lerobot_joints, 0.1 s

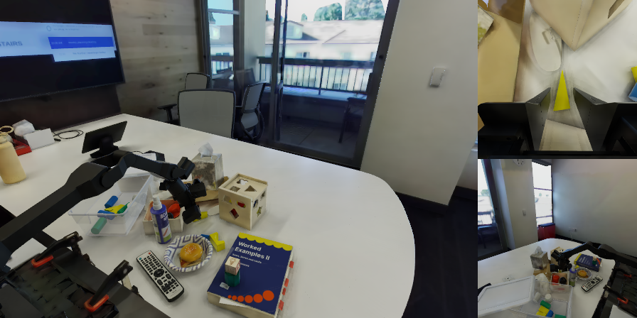R joints 4 171 133 -32 15 44, 596 -5 28, 36 -24 -90, -67 -74 -7, 36. Camera -10 -533 640, 79 44 -43, 48 -87 -1
{"j1.pos": 3.7, "j2.pos": 170.6, "j3.pos": 133.2, "j4.pos": -32.0, "j5.pos": 15.2, "j6.pos": 44.4, "grip.pos": 42}

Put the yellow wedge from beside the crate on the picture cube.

{"j1.pos": 3.7, "j2.pos": 171.1, "j3.pos": 133.8, "j4.pos": -31.8, "j5.pos": 14.9, "j6.pos": 45.0, "grip.pos": 42}
